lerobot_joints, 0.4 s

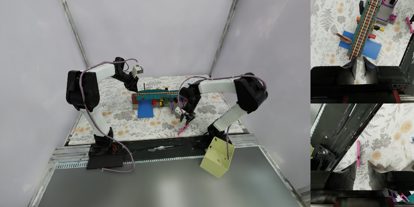R joints 34 76 43 -61 -31 -99, 120 -151 61, -33 40 -86, 75 66 2, 35. L joints -14 88 72 -41 37 45, 335 141 175, 28 -68 -67, -93 -36 -3, 22. Camera -381 67 707, 73 -6 -69, -8 -100 0
{"right_j1.pos": 33.8, "right_j2.pos": 76.0, "right_j3.pos": 43.3, "right_j4.pos": -60.9, "right_j5.pos": -31.1, "right_j6.pos": -98.6, "right_grip.pos": 40, "left_j1.pos": -13.9, "left_j2.pos": 87.9, "left_j3.pos": 71.5, "left_j4.pos": -40.7, "left_j5.pos": 36.7, "left_j6.pos": 44.8, "left_grip.pos": 25}

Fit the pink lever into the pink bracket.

{"right_j1.pos": 34.2, "right_j2.pos": 75.0, "right_j3.pos": 41.4, "right_j4.pos": -61.5, "right_j5.pos": -29.6, "right_j6.pos": -98.0, "right_grip.pos": 41, "left_j1.pos": -13.9, "left_j2.pos": 88.2, "left_j3.pos": 71.8, "left_j4.pos": -40.7, "left_j5.pos": 36.9, "left_j6.pos": 44.9, "left_grip.pos": 26}
